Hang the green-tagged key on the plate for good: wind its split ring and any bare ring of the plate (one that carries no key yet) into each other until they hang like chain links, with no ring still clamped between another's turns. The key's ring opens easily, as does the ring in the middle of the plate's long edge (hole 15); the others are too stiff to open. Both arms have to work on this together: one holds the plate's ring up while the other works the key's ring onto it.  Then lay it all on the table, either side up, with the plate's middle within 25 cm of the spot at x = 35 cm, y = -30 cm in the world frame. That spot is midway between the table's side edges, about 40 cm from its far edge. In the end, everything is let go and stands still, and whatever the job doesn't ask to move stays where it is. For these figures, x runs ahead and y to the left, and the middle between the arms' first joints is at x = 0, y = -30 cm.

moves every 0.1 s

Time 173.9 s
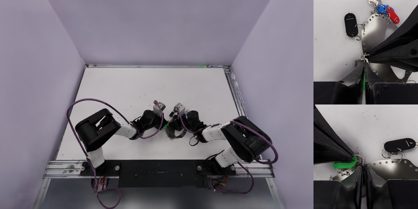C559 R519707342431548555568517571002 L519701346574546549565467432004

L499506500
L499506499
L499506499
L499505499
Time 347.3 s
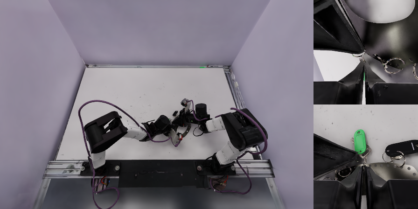C559 R525706344418544538556544570002 L525707343562564544462575445004

hold
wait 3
L501500500
L502500501
L503501501
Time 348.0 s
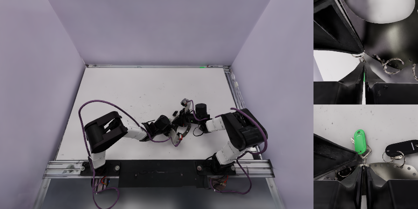C559 R525706344418544538556544570002 L525708343562565544462574445004

L503500501
L503499501
L503498501
L502498501
L502498501
L502498501
L502498501
L502498501
L502498501
L502498501
L502498500
hold
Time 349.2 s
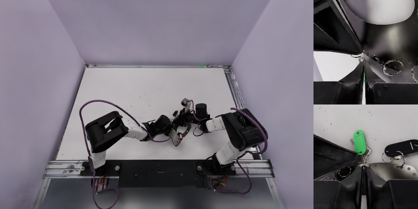C559 R525706344419544539557543570002 L526708343562564544462574445004

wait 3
L499499501499499498497
L498498502498498497497
L497497502496496495497
L496497501494494493497
L496497501492492491497
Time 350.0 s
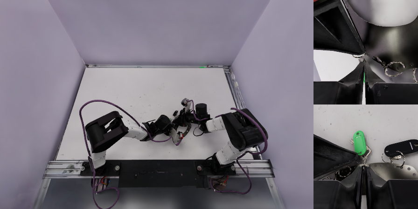C559 R525706344419544539557543570002 L526707344563563545467574442004

L494497501491490490497
L493497501490489488497
L493497501489488488497
L492497501489488488497
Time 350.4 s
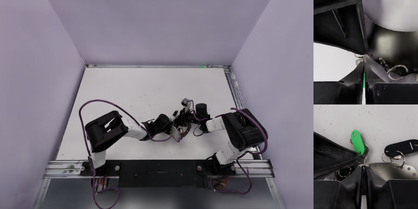C559 R525706344419544539557543570002 L527706344565561545478572434004

L492498501490488489497
L492498500492489490497
L493498500493490492497
L493499500495493494497
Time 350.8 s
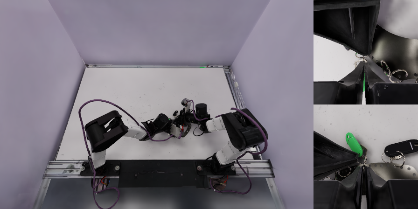C559 R525706344419544539557543570002 L527706344567559545492567426004

L493500499497495497497
L494500499499496498497
L494501499500497500497
L495502498500497500497
